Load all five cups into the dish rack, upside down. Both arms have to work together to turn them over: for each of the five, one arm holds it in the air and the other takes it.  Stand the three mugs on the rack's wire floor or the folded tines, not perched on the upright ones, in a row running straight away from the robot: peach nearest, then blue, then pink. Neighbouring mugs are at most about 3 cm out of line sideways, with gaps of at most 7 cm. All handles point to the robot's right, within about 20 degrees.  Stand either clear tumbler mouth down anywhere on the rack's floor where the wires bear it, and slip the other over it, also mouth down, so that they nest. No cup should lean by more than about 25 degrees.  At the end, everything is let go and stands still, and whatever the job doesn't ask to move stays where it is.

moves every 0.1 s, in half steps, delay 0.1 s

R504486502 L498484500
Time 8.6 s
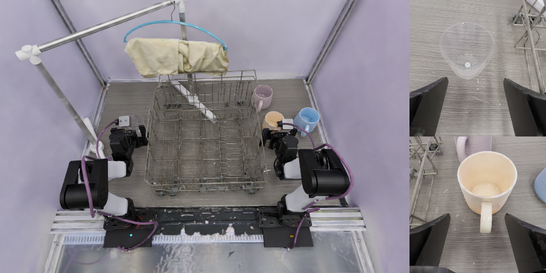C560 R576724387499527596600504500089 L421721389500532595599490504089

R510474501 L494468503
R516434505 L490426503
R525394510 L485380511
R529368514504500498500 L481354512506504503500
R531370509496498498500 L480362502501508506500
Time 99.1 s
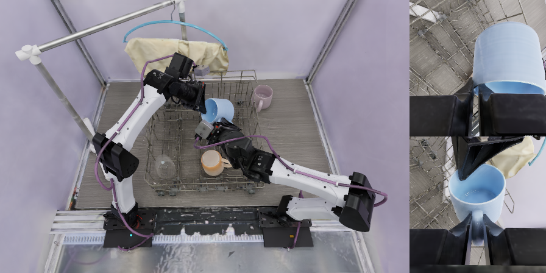C560 R513669368461517590553424537016 L500675383560575528575460447007

R504502500 L498502504
L498502502
L498502502
L498500504
L498502502
L498500502
hold
L498500502
R502502500500502500522
R502502500500502500522
R502502500500502500520
R492508499 L504494496
R490510499 L505492494
R490510499 L505492494
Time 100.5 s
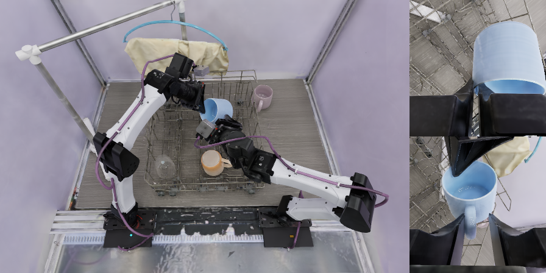C560 R515668368463516592554423535038 L499676385558576530576462447007

R490510499 L505492494
R490510499 L504494496
R492510499 L504494496
R495508488 L504494496
R500506476 L504494496
R508502455 L504494498
R519500438496496502500 L504494498499500494494
R517504446489492507500 L501492508503500492494
R513514465483492511500 L496492520507500487494
R497530494473488514500 L486480545518498480494
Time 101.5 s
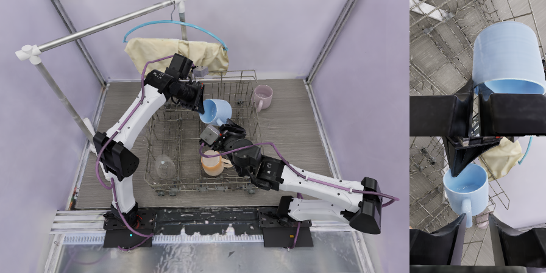C560 R517663360460511591559427535037 L498678385556577529578463449007

R479542512465482519500 L480464566528500472494
R468540521460476526500 L476446576539500465494
R462528523459474532500 L476424576549504458494
R453520516457470536500 L486408565554506455494
R453518510455468536500 L497398556558510453494
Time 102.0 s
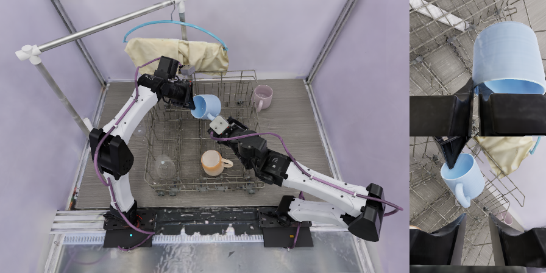C560 R517665364454516588569445546037 L488686398558572539579461453007

R456516506453466536500 L508396543560510453494
R460516503453468536500 L515400533560512455494
R464512499451468536500 L516402523560510455494
R467512495451468536500 L515398517562510455494
R471508490449468536500 L513392507562508453494
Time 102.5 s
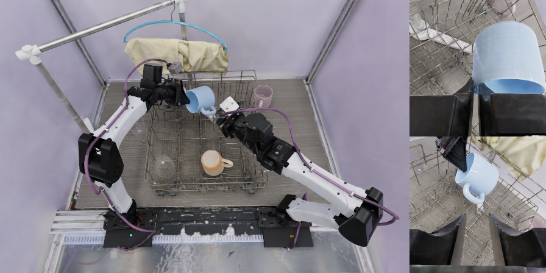C560 R514663369442519579574474561037 L483685404567552553574460446007

R477504486449468538500 L510384501562506453494
R478500482447466537500 L511376491564506452494
R482498479447466537500 L511372483566508452494
R486494477447466537500 L512368473566508452494
R490492473445466537500 L511368467566508454494
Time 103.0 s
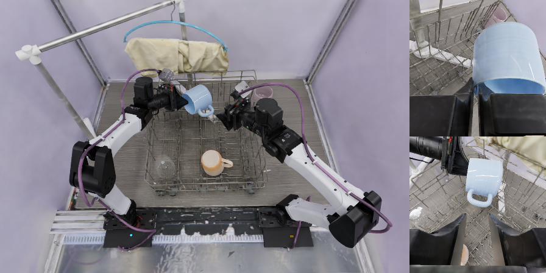C560 R514660372430520568571506571037 L481684403573528562568460438007

R495490468445466535500 L515364461566508454495
R501484468443466535500 L518360454566506454495
R505480463443466535500 L530356447567506456495
R511478461443466535500 L543352440565506456495
R503490460454470526500 L538362453555506463495
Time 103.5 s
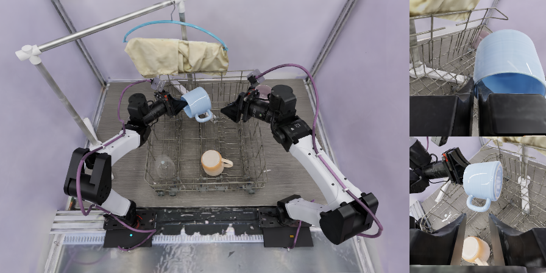C560 R518655372419517557559538572037 L482678398576500564560465429006

R504490457456470524500 L544364452551504466496
R505490459458472522500 L537370459547498466496
R509486463460472520500 L537380459541496466496
R508490471465478515500 L527396466533496469496
R505492469467478513500 L519400468529494469496
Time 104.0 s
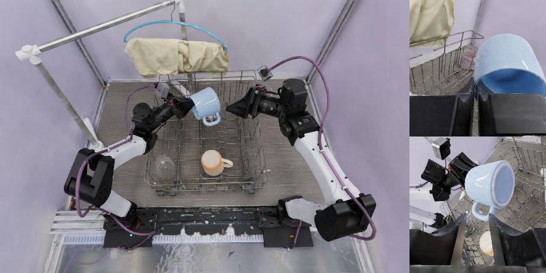C560 R521651370413514547546556568037 L491668392579482558553473420005

R505494469469478513500 L508406475528492470496
R510494473469480511500 L506414475524492470496
R510496475471482511500 L508418475522494472496
R508498475473482508500 L506422475520494472496
R506500475475482508500 L502426480518494474496
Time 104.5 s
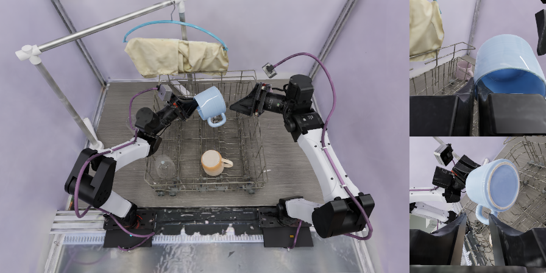C560 R523648369410512542539566565037 L496663388578472556551478417005

R506498475475484508500 L500430480516494475496
R506498477475484508500 L500432480516494475496
R506498477477484508500 L500434480516494475496
R504500480480486506500 L498436482514494477496
R502502482482488504500 L495440486512494479496
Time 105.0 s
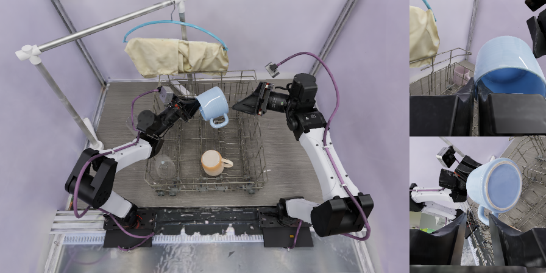C560 R525646367408510538533572561037 L498660386577467554550479416005

R499504484484488501500 L491444491510494479496
R499504486484488501500 L491446491510494479496
R499506486484490501500 L491446491510494479496
R499508486484490501500 L491446491510494479496
R501510486486492501500 L491450491508494481496
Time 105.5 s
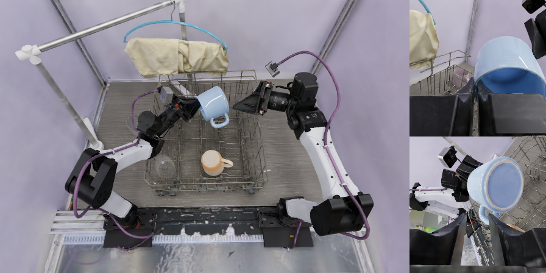C560 R525646366407510536531573561037 L498658385576465554550479416005

R501506490488494501500 L491458493509496485496
R501504492492496501500 L492468495507498489496
R500502496 L494476495505498494496
L496484496
L498492496
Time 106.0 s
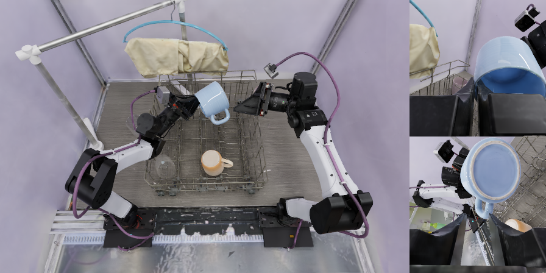C560 R525647365406512532529577557037 L498653385572458554550478416005

hold
L502506502
L504510502
L504510502
L504510502
L504510502
L502508504
L502508504
L502508504
L502508504
L502508504
L502508504
L502508502
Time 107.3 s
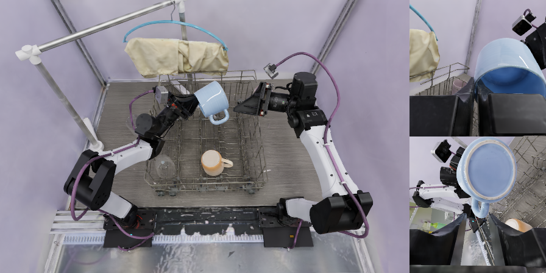C560 R525647365406512532529577557037 L497651384572456554550479416005

L502506502
L502504502
L502504502
hold
hold
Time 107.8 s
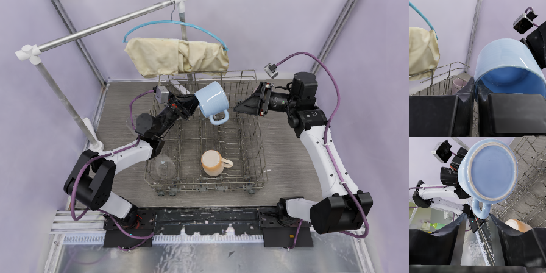C560 R525646365406512532529577557037 L497652384572457554550479416005

hold
R498500500496500502500 L500500500500500500496
R498500502495500506500 L498498500498498496496
R494500503485502513500 L496494500495494492496
R492504503477502518500 L492488501493488489496
R490504497470502525500 L488484501490484483496
R492496495470502527500 L480482502490480479496
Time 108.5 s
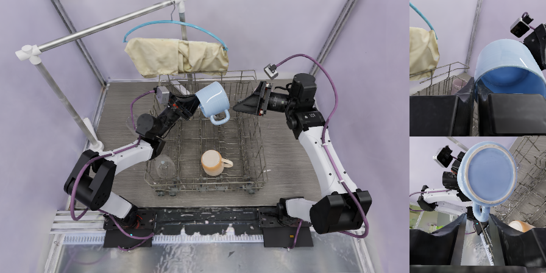C560 R525647366406509533526582551037 L498652384571456556551477417005

R493490493478502524500 L476482500490480481496
R495480488482500522500 L472476498492482481496
R495476484484500521500 L469466495494482478496
R494480482488498519500 L471462492496486480496
R495486484489498515500 L475464490498490480496
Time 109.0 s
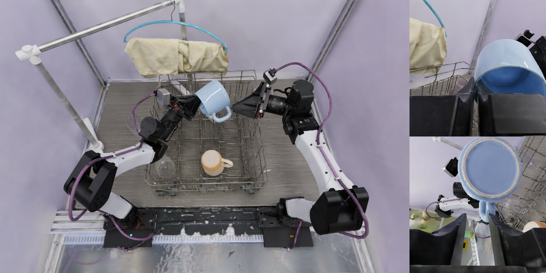C560 R524648366406502534515592536037 L497653385563456565558470424005

R495488486495498508500 L479468490499494484496
R497490486498498504500 L483474489501496486496
R497494486 L485474487501498488496
R497496488 L487472485501500490496
R497498488 L489472485503500490496
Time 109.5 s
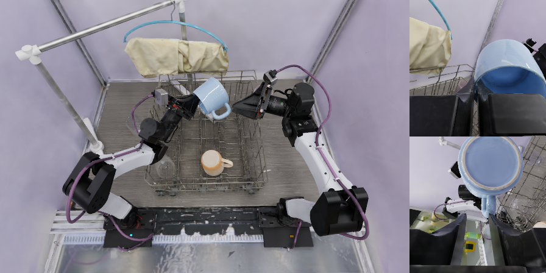C560 R524646366406499534511594533037 L496652386558456568560467427005

R497502492 L491474489503500492496
R496504496 L496488494
R498504498
L502504502
hold
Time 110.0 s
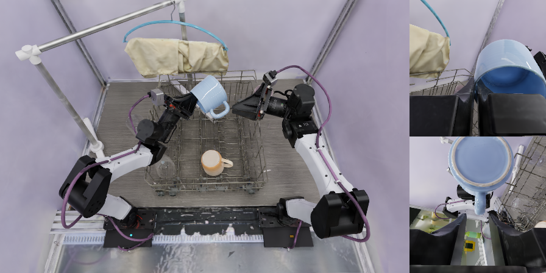C560 R523646364406498533510594534037 L494648384556452568558465427005

hold
hold
hold
L502504502
L502506502
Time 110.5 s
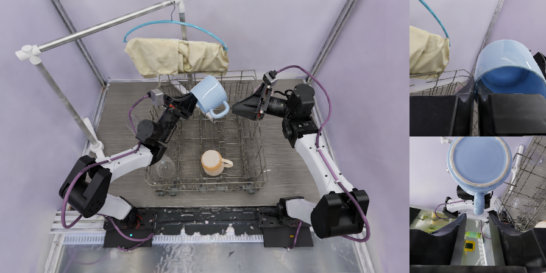C560 R523646364406498533510594534037 L494648384556451567558465426005

L502506504
L502506504
L502508504
L502506504
L502506502
L502504502
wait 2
R492502505498500502500
R484502505
R467504511494500504500
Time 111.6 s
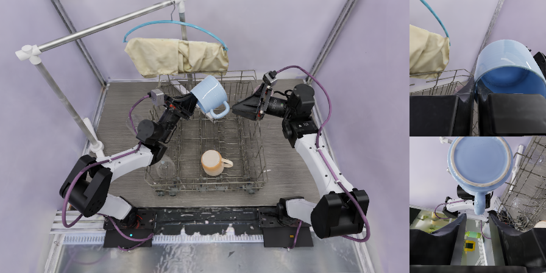C560 R523646364406499533510594533037 L494648384556452567558465427005

R455504518493502507500
R462504521493504507500
R468502527495508506500
R474496526497508506500
R474494524499508506500
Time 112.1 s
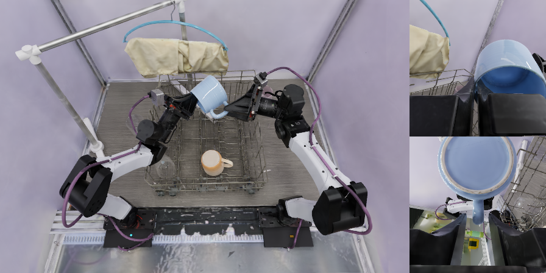C560 R516647365405499531508595530037 L494648384556452567558465427005

R476494522498506504500
R478490520500506504500
R480486520502506504500
R481482518502506504500
R483480517504506506500
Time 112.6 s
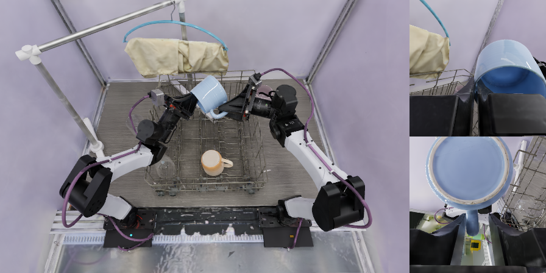C560 R513649366405499532509596528037 L494648384556452567558465427005

R485476517506504505500
R489474515506504505500
R493474515506504505500
R495470512506504505500
R495468510506504505500
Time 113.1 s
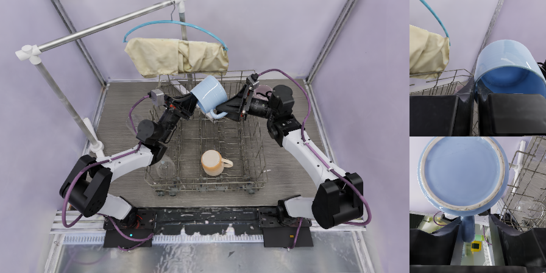C560 R511651367405500533509596526037 L494648384556452567558465427005

R495468510506504505500
R497472508506502505500
R499482506504502504500
R501492506
R500498504
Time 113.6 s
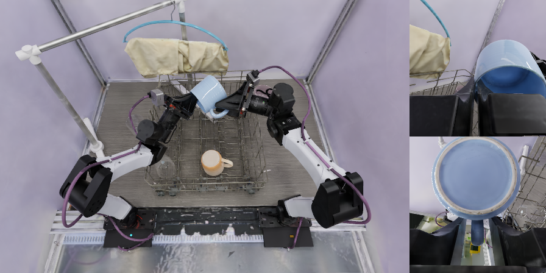C560 R510647368406497533507595529037 L494648384556452568558465427005

hold
hold
R500498502502502500463
R500498502502502500463
R500498502502500500475
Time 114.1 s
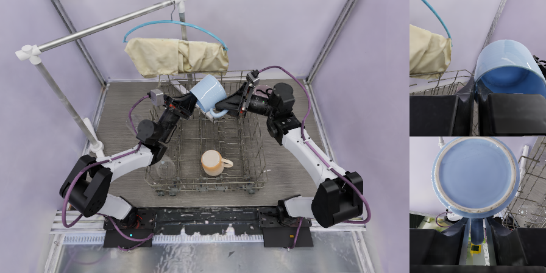C560 R510647369406497533507596529020 L493648384554452569559464428005

R500498502502500500486 L504502498
R500498502502500500486 L504502498
R500498502502500500486 L504502498
L504502498
L504502498
L504502498
L504502498
L504502496
L504502496
L504502496
L504502498
L504502498
L504502498
L504502498
L504502498
L504502498
L504502498
L504502498
L504502498
L504502498
L504502498
L504502498
L504502498
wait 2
L502502498500502500524
L504502498500502502524
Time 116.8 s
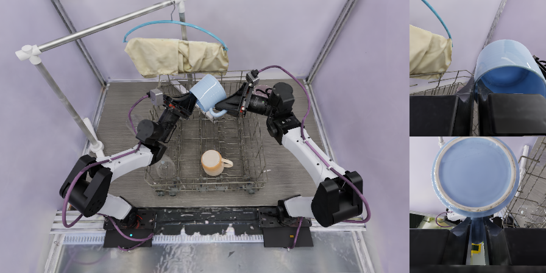C560 R510647369406497533507596529015 L493648385554452568559464428005

L502502500500502500522
R502496498 L491506513496494498500
R502496496 L489506513496492498500
R500496496 L491506513496492498500
R500496496 L491506513496492498500
R500496496 L491504513496492498500
R502496498 L491506513496492498500
R502496498 L484512503496494498500
R502496498 L481520494496494498500
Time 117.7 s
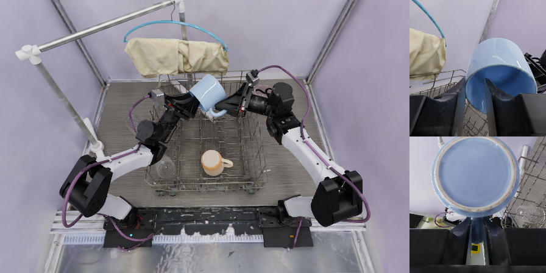C560 R510647369406497533508595529015 L495647383558451565556467424029

R500496496 L471532486496494502500
R500498496 L458542479494492504500
R500508500505500494490 L447540490495488510500
R501518506511500489490 L440528499497484514500
R499534514520500478490 L430526526496478522500
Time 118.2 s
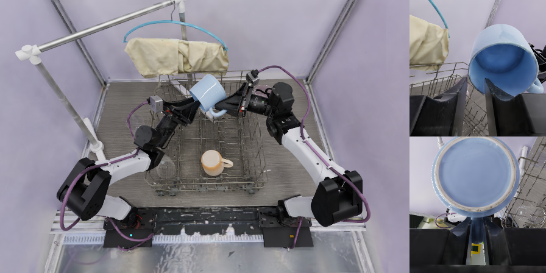C560 R510648369406498534508595529015 L492653380558453567558466426029

R500546522529500469490 L428540544491474533500
R502560526537498463490 L426554552485474541500
R504574528539496459490 L426560554482476546500
R508582523538492455490 L422554549482478546500
R510582521538490455490 L419544543482480546500
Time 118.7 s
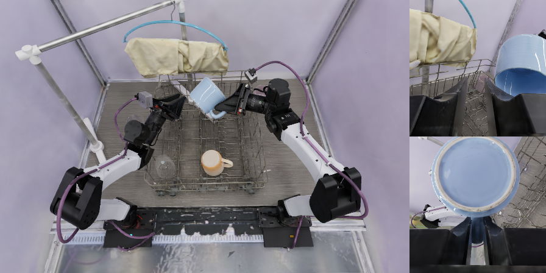C560 R510655373406508534524587543015 L477657388553464577573472437029

R513576515540486454490 L415538533482480544500
R515574511540482456490 L412538528480480544500
R512554505531484467490 L437534515483488534500
R514552501529480469490 L432536508481488534500
R514552499529478469490 L426538502479488534500
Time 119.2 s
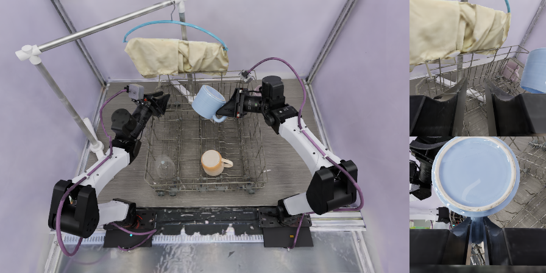C560 R512667376409524534540569560015 L463661395548482586584482449029

R512540497524480476490 L434530500482490530500
R512542495524476476490 L425522494484490529509
R513546493526474474490 L425526486480490530509
R511538493522474478490 L431526486482492526507
R513540489522472478490 L424524476480490526500
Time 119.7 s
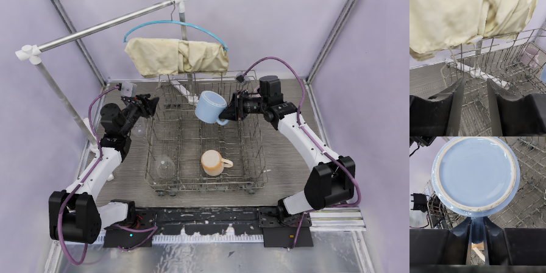C560 R514674377411534530545552573015 L449666396542498591590490458037

R515540487522470478490 L423526468478492526500
R513536485518472480490 L429526468478494524500
R513536483520468480490 L426524460476494524500
R512536481520466480490 L429526450474494522500
R510532479517466485490 L437526449476496520500
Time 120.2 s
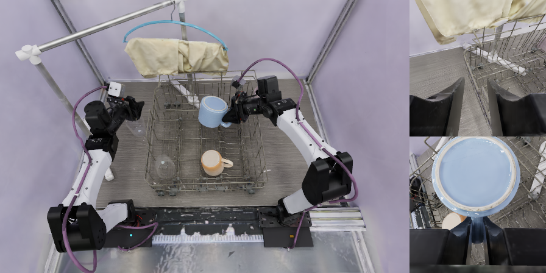C560 R517679378413542526543536583015 L436668393535510593594495465037

R512532477517464485490 L438526437475496518500
R514532475517462485490 L442528431473498516500
R510528473513464487490 L450526432473498514500
R510528471513464489490 L455522426475498512500
R509526467509464491490 L467522425475500508500
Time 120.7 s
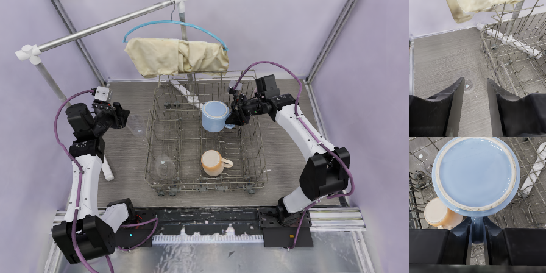C560 R520684377416550520533518593015 L423671384527525593596499472037

R507524467507464491490 L471524424476500506500
R503518470504470496490 L481520437480502506500
R501516468502470498490 L489518445482504504500
R501516466500472500490 L496514450484506503500
R501514466498474500490 L496510454486504501500
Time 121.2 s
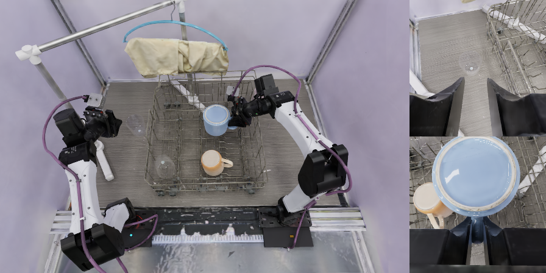C560 R522687376418556514521506598015 L417673374523536590597500475037

R499512468496476502490 L498506456490504501500
R499512468494478503490 L501506460492504501500
R497510468492480505490 L501506464492504501500
R497510468490480505490 L501504468494504501500
R495510466490480505490 L501502468494504501500
